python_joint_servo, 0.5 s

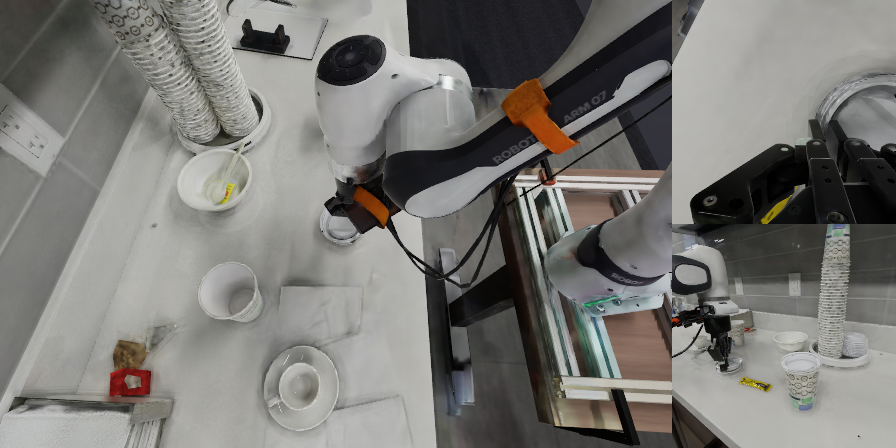R joints -6 5 -1 -138 -8 140 54, 470 -68 40, -8 -5 -100, 81 57 -10, 9. Camera 496 238 584, 3 -45 -89, -100 -6 -1
arm.servo_j([-0.111, 0.095, -0.011, -2.407, -0.135, 2.436, 0.946])
arm.gripper.move(0.009)

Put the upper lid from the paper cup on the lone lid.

arm.servo_j([-0.111, 0.098, -0.009, -2.399, -0.134, 2.429, 0.946])
arm.gripper.move(0.000)
